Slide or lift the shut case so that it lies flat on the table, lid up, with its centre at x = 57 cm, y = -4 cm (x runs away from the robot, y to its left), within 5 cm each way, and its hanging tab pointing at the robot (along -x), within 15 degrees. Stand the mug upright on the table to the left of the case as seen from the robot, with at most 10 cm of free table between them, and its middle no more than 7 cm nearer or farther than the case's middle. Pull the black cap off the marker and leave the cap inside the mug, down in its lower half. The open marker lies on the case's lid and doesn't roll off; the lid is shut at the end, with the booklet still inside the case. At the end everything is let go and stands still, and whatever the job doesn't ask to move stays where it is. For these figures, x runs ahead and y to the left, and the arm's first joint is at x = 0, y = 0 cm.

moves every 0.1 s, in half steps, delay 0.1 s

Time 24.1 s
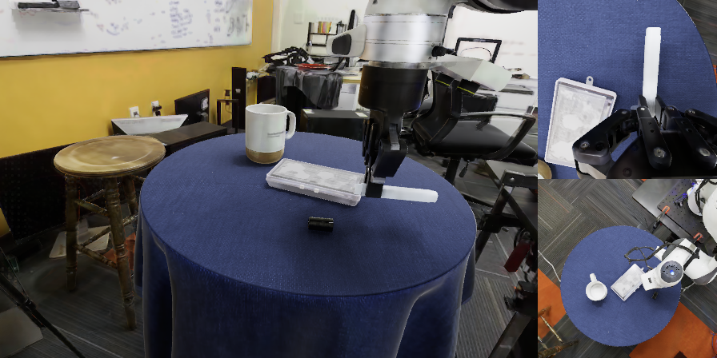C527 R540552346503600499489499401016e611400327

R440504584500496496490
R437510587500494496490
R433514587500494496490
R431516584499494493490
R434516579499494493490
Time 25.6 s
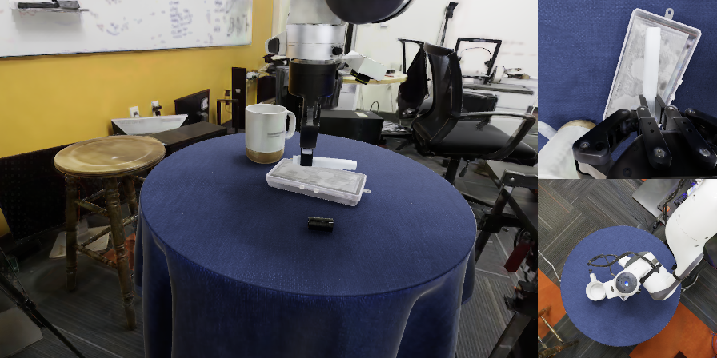C527 R520555376504600501488502401016e596412337

R485528494494494498490
R487530495494494498490
R486524497494496500490
R486518497494496500490
R486514497496496500490
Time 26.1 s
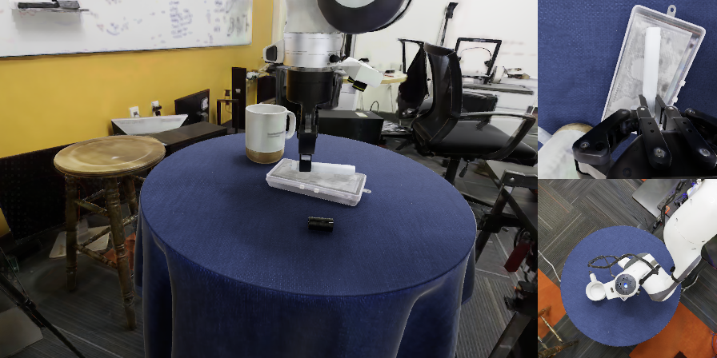C527 R520558376505600501489501401016e595413337

R486512497496496500490
R486512497496496500490
R486512497496496500490
R488510497
R493508497
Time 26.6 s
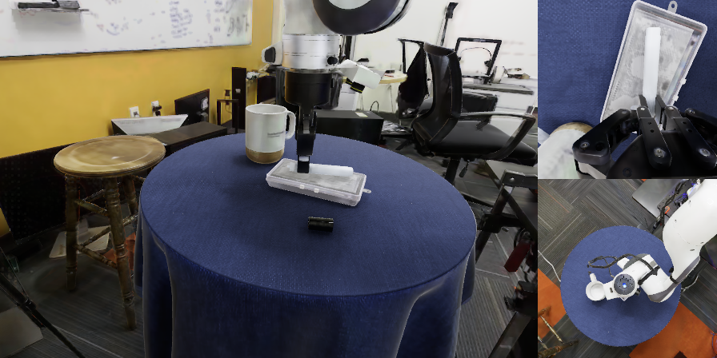C527 R519559376504600500489500401016e594414337

R497504497
hold
hold
R503502499
R503502499
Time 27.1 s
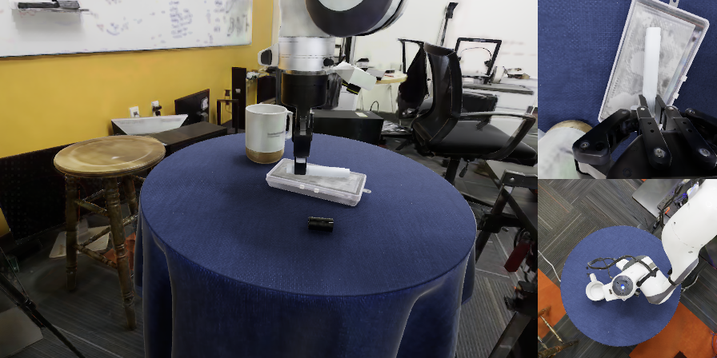C527 R518559376505600499491499400016e593415337

R503502499
R503502499
R503500499
R503500499
R503500499
R503500499
R503500499
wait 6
R502502501500500500524
R502500501500500500524
R502500501500500500524
R499498502500500500515
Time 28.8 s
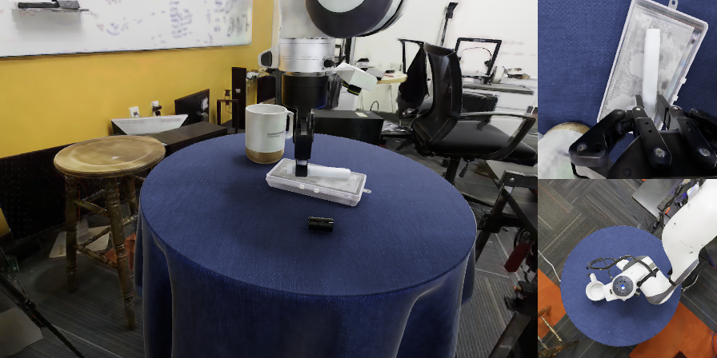C527 R519560375506600498491499400034e593416337

R497494503501500503506
R495492502
R495492502
R495492502
R495492502
R496494500
R497496501
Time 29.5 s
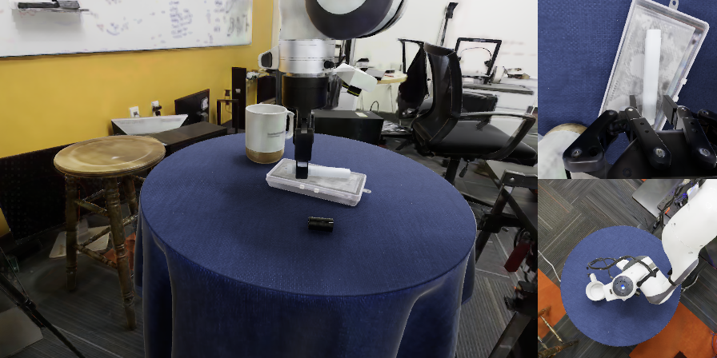C527 R519560376505600499491499400040e593416337

hold
R500464485499500497500
R499430470
R500436442497500480500
R502454419496500462500
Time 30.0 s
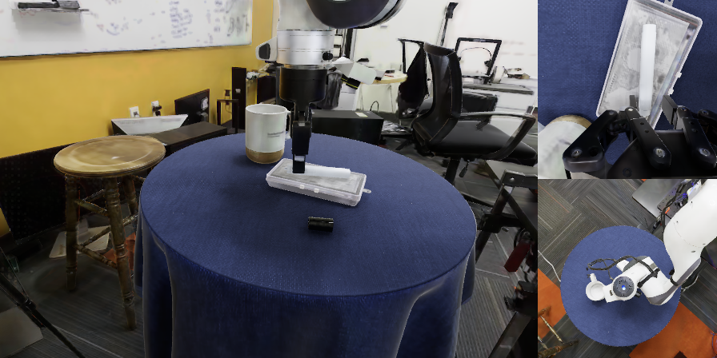C527 R517554373506600498491498400040e593414335

R501482408498500452500
R493506411502500451500
R490520429505500457500
R486530432505500455500
R486532432504500452500
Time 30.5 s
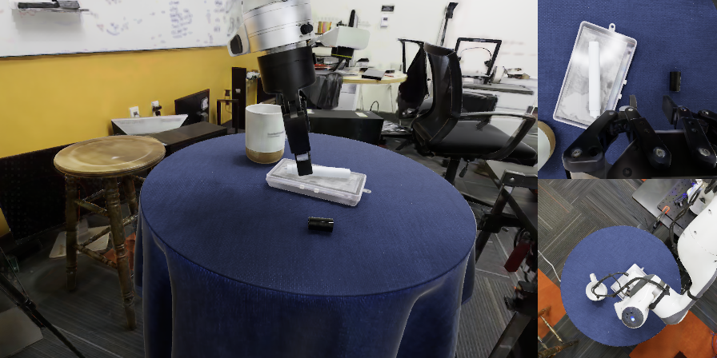C527 R517549354528596494492496400040e592416330

R485528446504500458500
R486532455506500464500
R493538463506500468500
R505546476506500474500
R512550487507500483500
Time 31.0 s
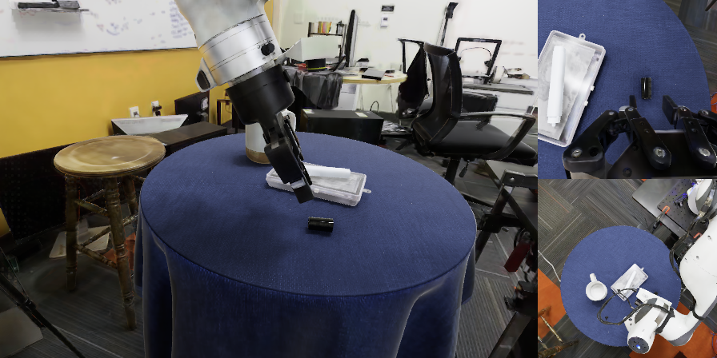C527 R516553341548588493492496400040e583427326

R516548498507500488500
R514534503507502492500
R510528506507502494500
R510526508506502496500
R510528506506500496500
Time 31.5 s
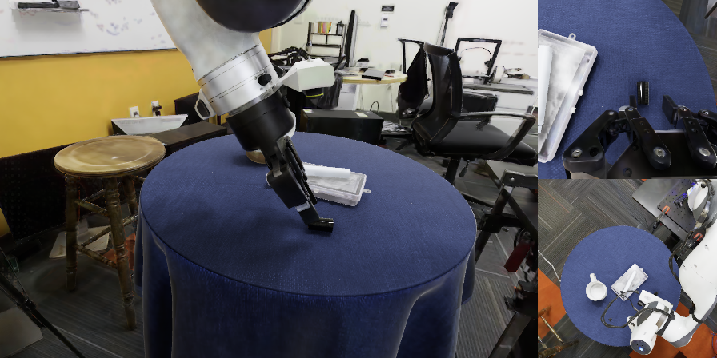C527 R519559339552585493492497400040e581432326

R512530507506500496500
R513532505505500498500
R515534506505500498500
R515530506505502498500
R512524507505502498500
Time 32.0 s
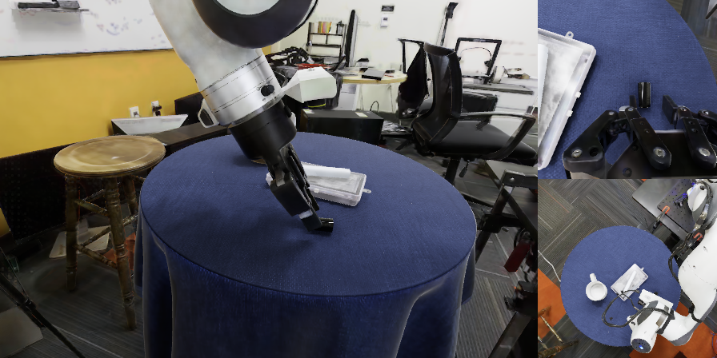C527 R520561339552585494492497400040e580433325

R510520506505502498500
R509516506
R507514505
R506514507
R506514507
R506512507
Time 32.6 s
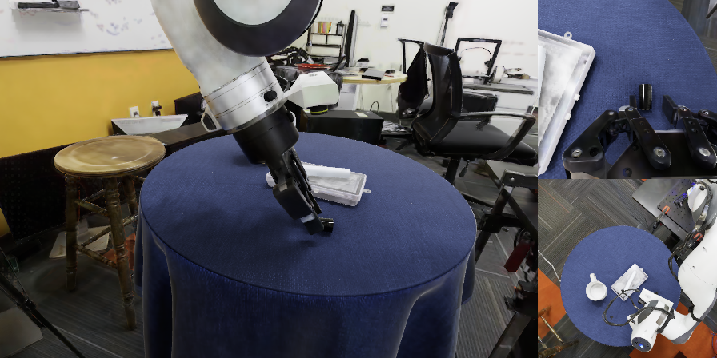C527 R521563339553585494492498400040e580433325

R504510506
R500506504
hold
hold
R497498501
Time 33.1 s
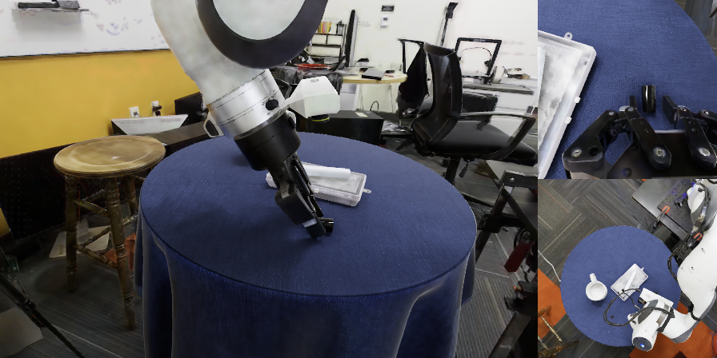C527 R522565340553585495491500400040e579434326

R496496499
R496496499
R496496499
hold
hold
hold
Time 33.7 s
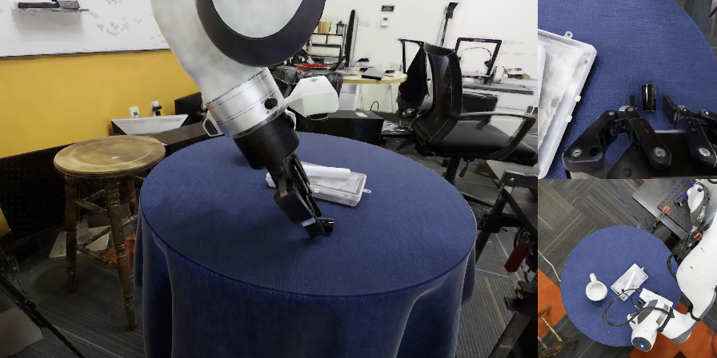C527 R521564340553585495491500400040e579434326

hold
hold
R503498499500498500460
R503498497500496500460
R503498497500496500463
R503498497500498500473
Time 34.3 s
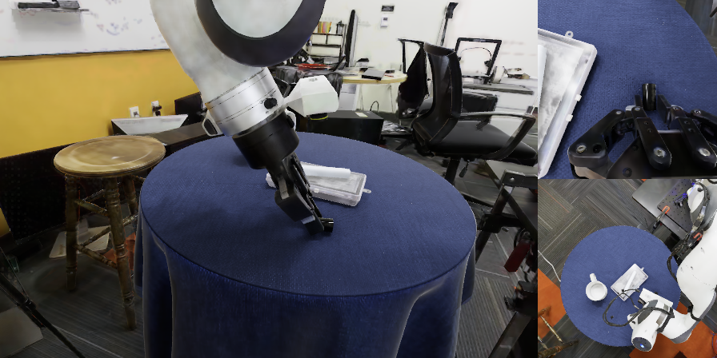C527 R521564340553585496492500400023e580434326

R503498499500498500481
R503498499500498500481
R502454501500498500481
R500410504
R495386524500500506490
R491380544500500515490
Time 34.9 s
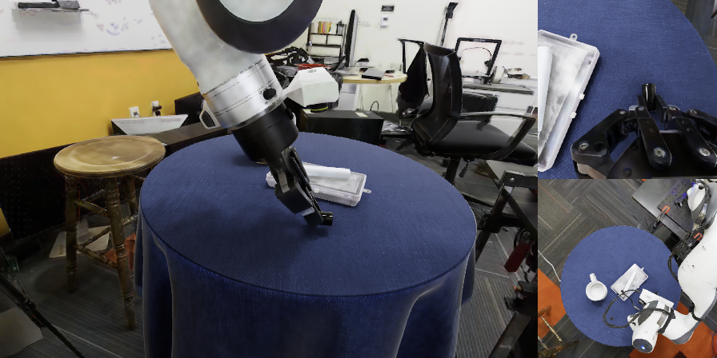C527 R520560341552585497493500400019e581431326

R489390575501502524490
R492406600501500530490
R488418616500500539490
R486424620498500542490
R488436610499498540490
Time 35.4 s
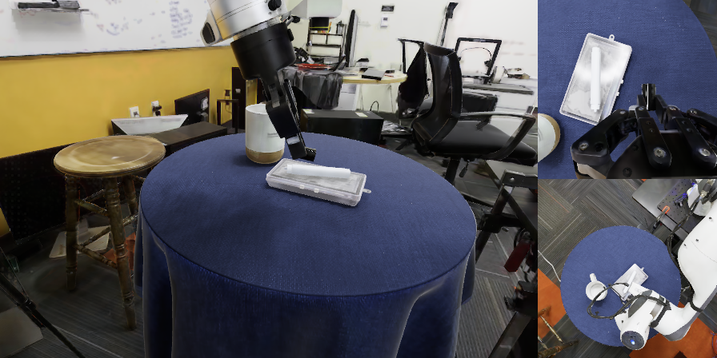C527 R513540356537593498491502400019e590418330

R490446595500498539490
R490458582500498537490
R489468580500496528490
R488474579498496521490
R483478584498498516490
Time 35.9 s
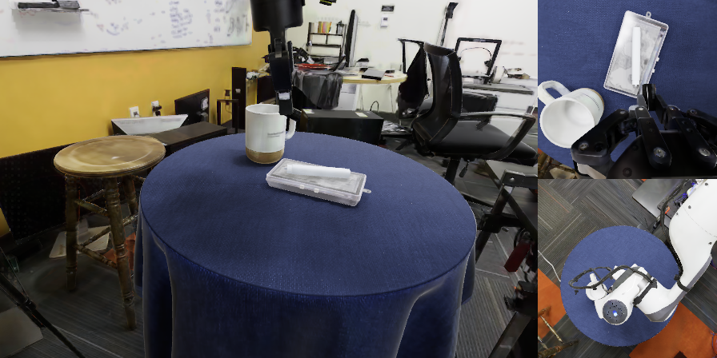C527 R510531375516599500491501400019e598410336

R477486588498498516490
R470490591498498516490
R465494587497498514490
R467500566497498512490
R466508557498498510490
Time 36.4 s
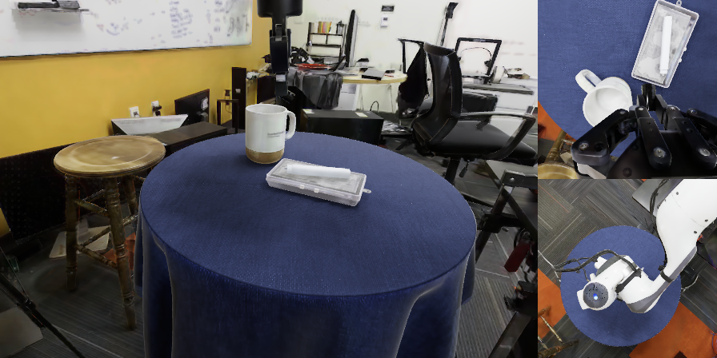C527 R508526391508600501491501400019e599410341

R465514549498498510490
R467514545496498509490
R470514542496498509490
R472512538496496509490
R474512533497496507490
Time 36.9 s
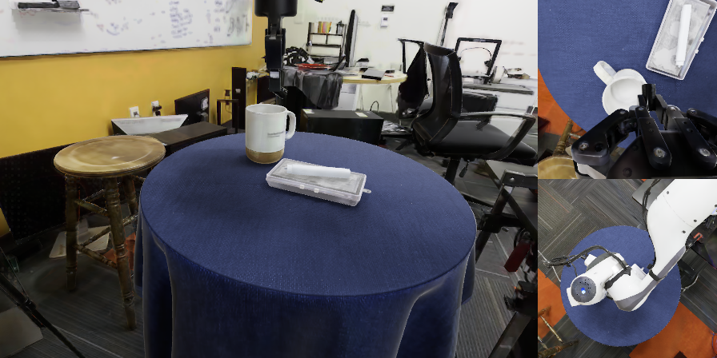C527 R505527400505600501490501400019e597412345

R474510526497498507490
R475510524497498507490
R476510523497498507490
R478512523497498507490
R480512518497498507490
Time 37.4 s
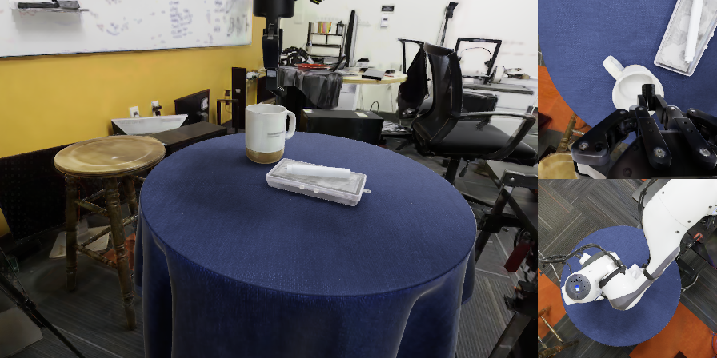C527 R504527404503600501491502400019e597414346

R480512511495498507490
R482510508496496505490
R483510506496496505490
R483508504496498505490
R483510504496498505490
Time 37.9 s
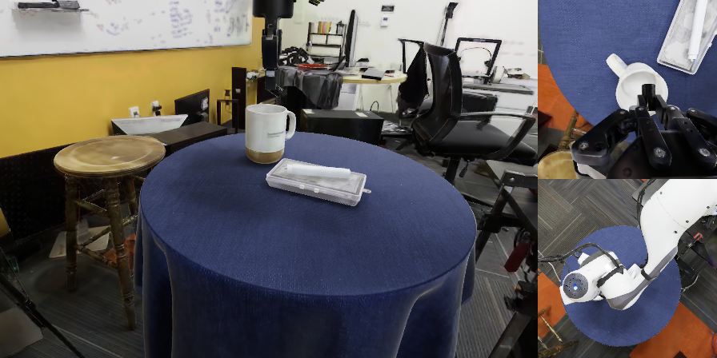C527 R503527405502600501491502400019e596415347

R487508506
R491506505
R494504504
hold
hold
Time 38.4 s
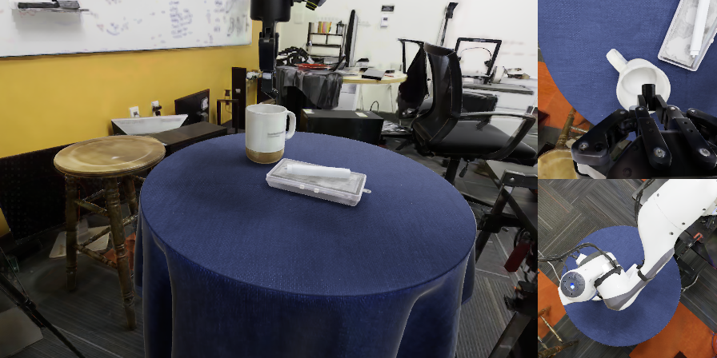C527 R501528406500600500492500400019e595416348

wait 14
R503528499
R504554500
R504572500
R502564501
R499560502
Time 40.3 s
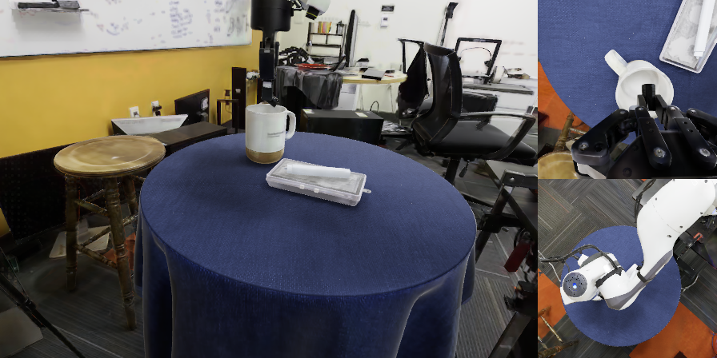C527 R502534406500600500491500400019e594417348

R497550503
R497544503
R497540503
R497534503
R497530501
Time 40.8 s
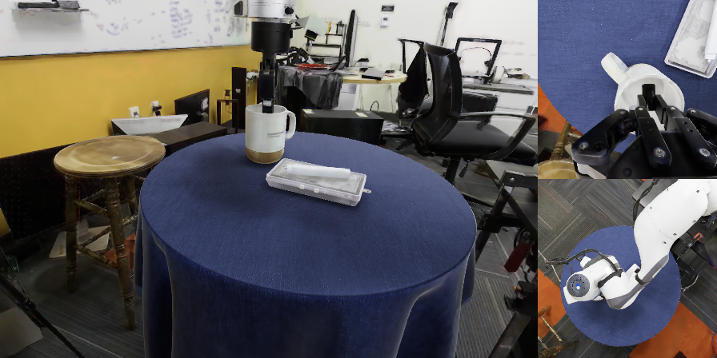C527 R502542406501600500491500400019e591421349

R496528500
R496528500
R496528500
R497524503
R497518503
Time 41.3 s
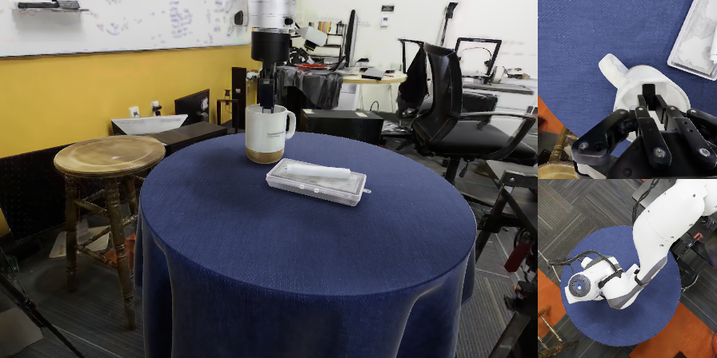C527 R502546406501600500491500400019e590422350

R495512502
R495508502
R496508500
R496508500
R496506500
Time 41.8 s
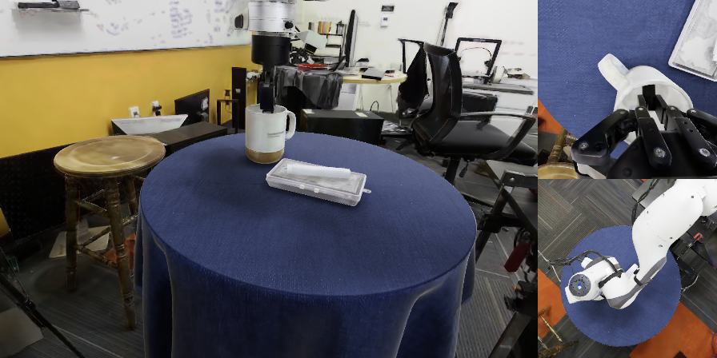C527 R502547406500600500491500400019e590423350

R497504503
R497500503
R497498503
R497498501
hold
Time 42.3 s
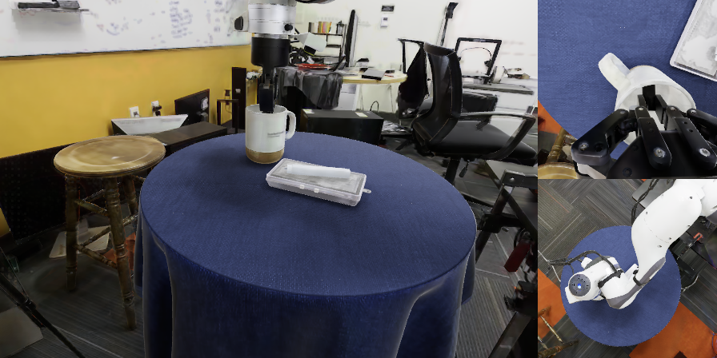C527 R502548406500600500492500400019e590424351

hold
hold
hold
R501500498500500500514
R501500498500500500511
R501500498500500500511
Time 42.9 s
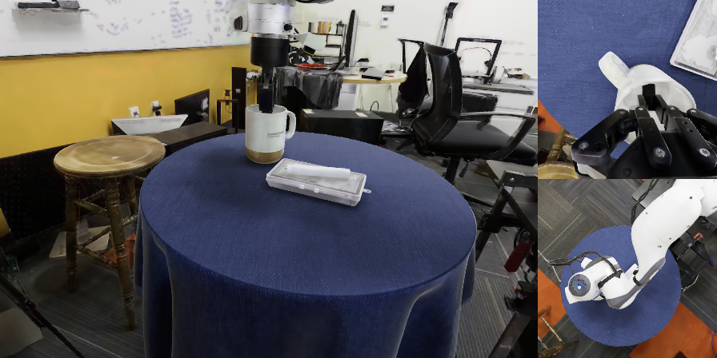C527 R502548406500600500492500400023e589424351

hold
hold
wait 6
R502466501
R502434501
R501412487
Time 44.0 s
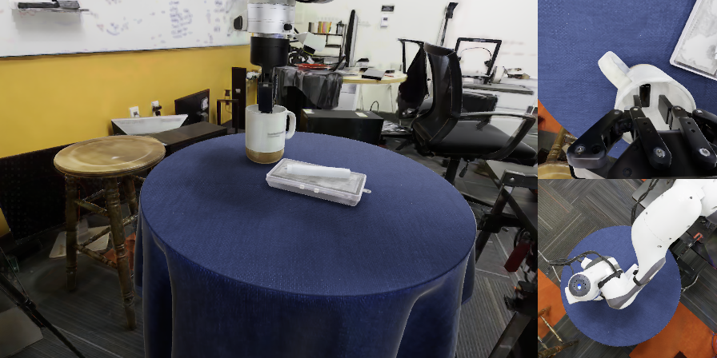C527 R501547406499600500492500400030e590423350

R505398476
R510422454
R512452438502500494500
R519480447503502493500
R522510457503504493500
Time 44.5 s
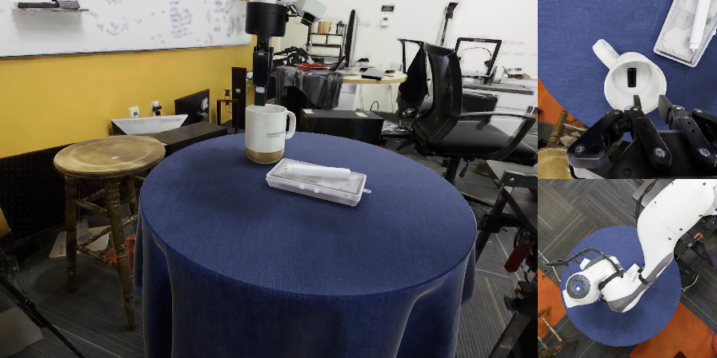C527 R498534401497600498493498400030e593418348

R524526473503504493500
R523532486505504493500
R516532493506504496500
R509530499505504498500
R506526500507504499500
